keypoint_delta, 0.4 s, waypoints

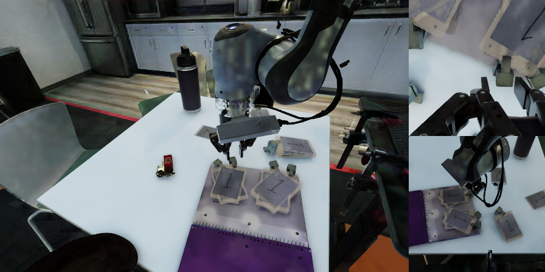R 60 415 439, 4 100 6, -99 5 -15, 36. Camera 467, -5 61 79, 100 7 0

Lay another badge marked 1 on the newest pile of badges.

R495507500493501500502500503
